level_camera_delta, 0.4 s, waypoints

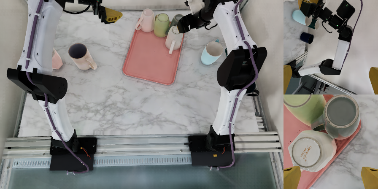R 217 667 559, -26 90 34, 89 9 44, 73. L -60 431 462, 94 31 13, 27 -93 25, 93. Camera 810, 0 95 32, 100 0 0

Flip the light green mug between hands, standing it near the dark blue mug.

R409509567537461516509 L500499499500500500501
